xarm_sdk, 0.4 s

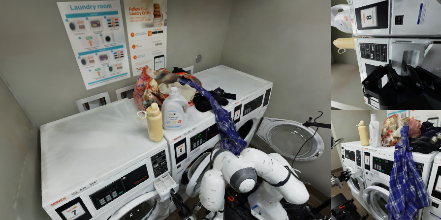R 381 418 -277, 99 -5 16, 16 -1 -99, 37. Camera 13 742 752, 65 -48 -60, -59 -81 0
arm.set_servo_cartesian([381.1, 418.1, -277.5, -81.0, 0.1, -92.6])
arm.set_gripper_position(362)

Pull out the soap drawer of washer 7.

arm.set_servo_cartesian([369.0, 418.5, -279.3, -81.7, -0.1, -92.7])
arm.set_gripper_position(0)
